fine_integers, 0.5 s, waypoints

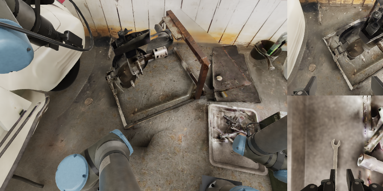R 247 -475 48, 0 11 -99, 100 4 0, 21. L 372 346 603, 46 -1 -89, 3 -100 2, 88. Camera 33 4 944, 48 14 -87, 17 -98 -7
24695,-47505,4759,-21189,-22032,-1215,2143,37209,34648,60276,30358,528,7394,8759

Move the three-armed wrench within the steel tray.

26662,-47449,6221,-20200,-23216,-861,2195,37210,34648,60277,30358,528,7394,8760
